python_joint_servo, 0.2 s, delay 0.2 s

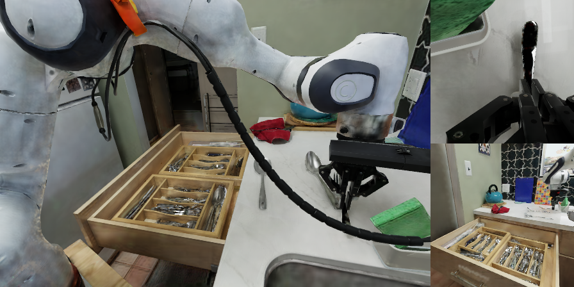R joints -22 25 -25 -94 9 115 -61, 475 -455 44, -7 -1 -100, -20 98 0, 9. Camera 6 -451 398, 72 55 -43, 57 -82 -8
arm.servo_j([-0.383, 0.444, -0.430, -1.644, 0.158, 2.014, -1.064])
arm.gripper.move(0.009)

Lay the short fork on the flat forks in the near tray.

arm.servo_j([-0.385, 0.448, -0.434, -1.599, 0.138, 1.965, -1.050])
arm.gripper.move(0.000)
